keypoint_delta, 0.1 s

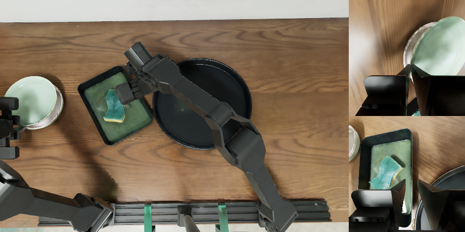R -121 699 337, -40 89 23, 83 24 51, 23. L -504 712 212, 1 93 37, 2 -37 93, 1. Camera 781, 0 95 33, 100 0 0

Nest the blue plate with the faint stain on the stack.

R501501500497498498504500502 L499505500501502496501498504
